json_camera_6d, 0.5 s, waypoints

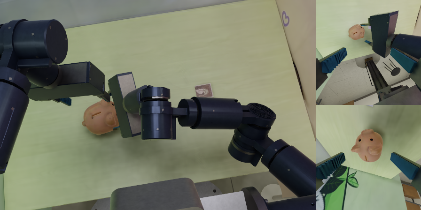R -129 18 1066, -41 14 90, 25 97 -3, 92. L -164 -13 855, 26 26 93, 97 -9 -24, 92. Camera 1178, 0 -28 -96
{"right": {"position": [-0.129, 0.018, 1.066], "rotation": [0.877, -0.212, 0.432, 0.250, 0.968, -0.031], "gripper": 0.092}, "left": {"position": [-0.164, -0.013, 0.855], "rotation": [-0.017, -0.960, 0.278, 0.966, -0.087, -0.242], "gripper": 0.092}}

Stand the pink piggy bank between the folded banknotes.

{"right": {"position": [-0.145, 0.040, 1.065], "rotation": [0.831, -0.336, 0.444, 0.338, 0.938, 0.077], "gripper": 0.092}, "left": {"position": [-0.164, -0.013, 0.857], "rotation": [-0.016, -0.960, 0.279, 0.965, -0.088, -0.246], "gripper": 0.092}}
